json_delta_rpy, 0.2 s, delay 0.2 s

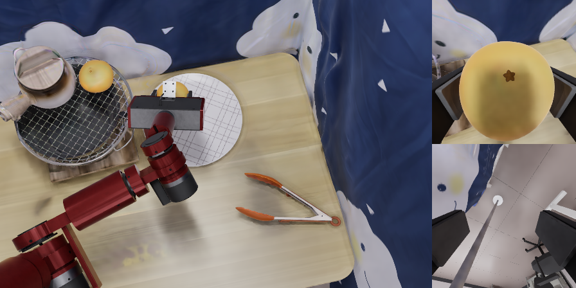R 289 -433 206, -1 0 -100, 61 -79 0, 78. L 564 106 170, 67 -6 -74, -10 -100 0, 66. Camera 48 39 1259, 35 -2 -94, -6 -100 0

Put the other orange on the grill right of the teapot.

{"left": {"position": {"x": -10.5, "y": 29.1, "z": 24.2}, "rotation": {"roll": 0.2, "pitch": 1.1, "yaw": 3.9}, "grip": 0.80}}
